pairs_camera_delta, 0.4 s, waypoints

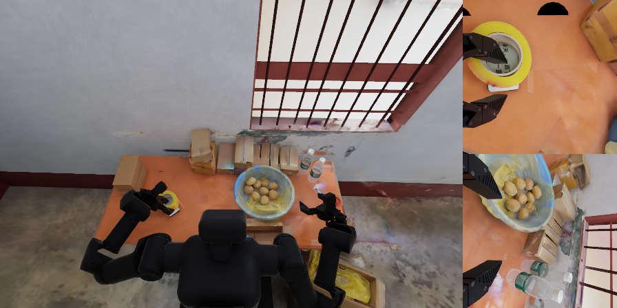R 404 234 1313, -34 -28 90, 92 -32 24, 108. L -353 301 1410, 32 36 87, 58 66 -49, 61. Camera 1388, -1 -57 -82

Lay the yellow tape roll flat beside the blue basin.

L: position x=+7 y=+8 z=+18 rotation rx=+0.3 ry=+0.8 rz=-0.5 grip=-1
